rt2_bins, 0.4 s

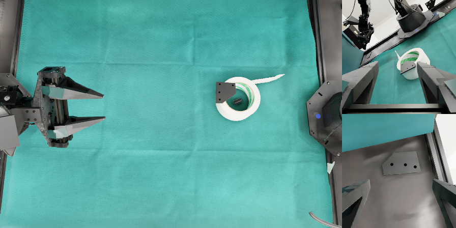R 308 -531 73, 67 -14 -73, -20 -98 1, 69. L -32 142 243, 0 -100 0, -83 0 -56, 40. Camera -156 11 814, 20 -2 -98, 2 -100 2

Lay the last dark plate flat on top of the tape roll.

0 144 125 112 128 128 128 12 128 128 128 128 128 128 114
